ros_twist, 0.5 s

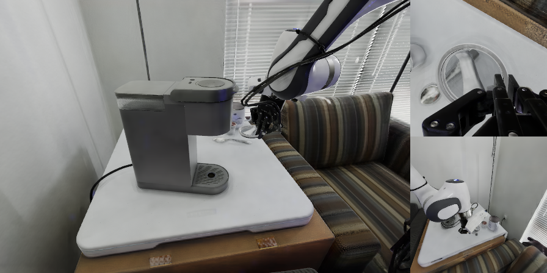R 658 -91 71, 21 -4 -98, -97 11 -21, 11. Camera 323 472 432, 64 -57 -51, -67 -74 -1

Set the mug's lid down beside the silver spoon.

twist: {linear: {x: -0.062, y: 0.046, z: -0.075}, angular: {x: 0.01, y: -0.01, z: -0.01}}
gripper: {position: 0.000}
